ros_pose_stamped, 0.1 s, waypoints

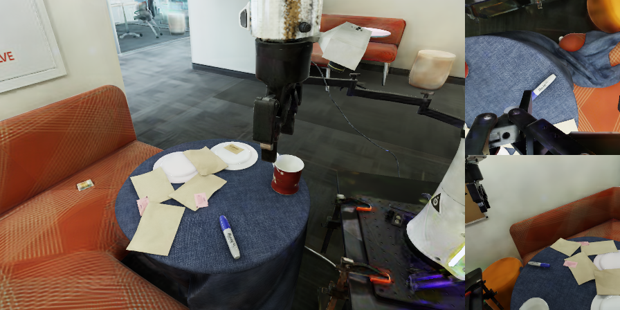R 381 111 345, -7 0 -100, 23 97 -2, 89. Camera 374 494 579, 18 -81 -56, -97 -22 2
pose: {position: {x: 0.3806, y: 0.1106, z: 0.3452}, orientation: {x: -0.118, y: -0.992, z: 0.003, w: 0.035}}
gripper: {position: 0.0886}

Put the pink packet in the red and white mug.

pose: {position: {x: 0.3987, y: 0.0881, z: 0.3201}, orientation: {x: -0.203, y: -0.979, z: 0.006, w: 0.022}}
gripper: {position: 0.0849}
